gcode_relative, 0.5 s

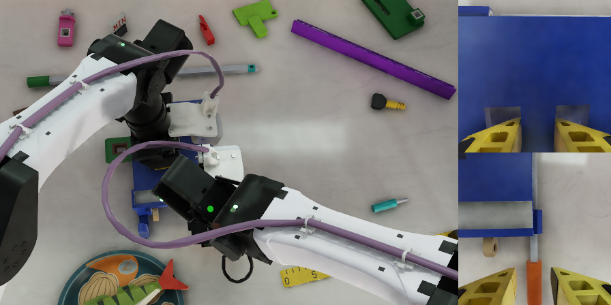R 256 -24 60, 37 5 -93, 10 -99 -1, 24. L 370 60 41, -3 -17 -99, -99 -10 5, 21. Camera 3 2 859, 40 -5 -91, -3 -100 4

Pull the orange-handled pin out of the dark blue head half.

T1 G91 G1 X0.2 Y0.3 Z0.6 A0.0 B-0.2 C-0.1 S23.7
T2 G91 G1 X0.0 Y0.0 Z0.0 A0.0 B0.0 C0.0 S0.0
